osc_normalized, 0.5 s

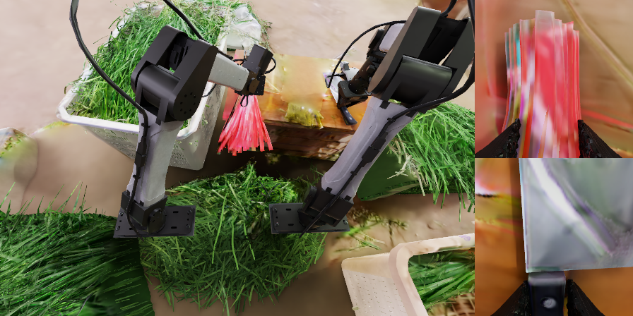R 385 -404 305, 7 1 -100, 10 -100 0, 27. L 492 -74 304, 72 -9 -69, -14 -99 -1, 37. Camera -83 -8 840, 44 -2 -90, -2 -100 0

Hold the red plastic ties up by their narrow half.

[-0.009, -0.021, 0.166, -0.009, -0.003, -0.059, 1.00, 0.000, 0.012, 0.167, -0.002, -0.009, 0.012, 1.00]
